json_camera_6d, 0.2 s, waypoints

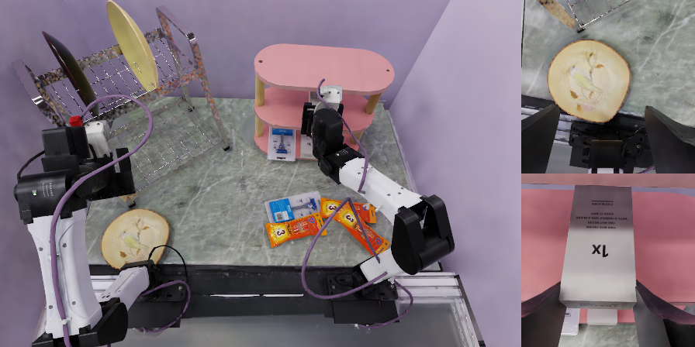R 174 -170 913, 8 -73 68, 100 6 -6, 56. L -342 29 706, -13 -12 98, 98 -14 11, 77. Camera 941, 2 -52 -85
{"right": {"position": [0.174, -0.170, 0.913], "rotation": [-0.003, -0.685, -0.729, 0.997, 0.058, -0.059], "gripper": 0.056}, "left": {"position": [-0.342, 0.029, 0.706], "rotation": [-0.128, -0.982, -0.142, 0.983, -0.144, 0.112], "gripper": 0.077}}

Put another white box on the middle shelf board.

{"right": {"position": [0.169, -0.177, 0.925], "rotation": [0.020, -0.680, -0.733, 0.998, 0.059, -0.027], "gripper": 0.039}, "left": {"position": [-0.342, 0.029, 0.706], "rotation": [-0.129, -0.982, -0.140, 0.983, -0.145, 0.112], "gripper": 0.077}}
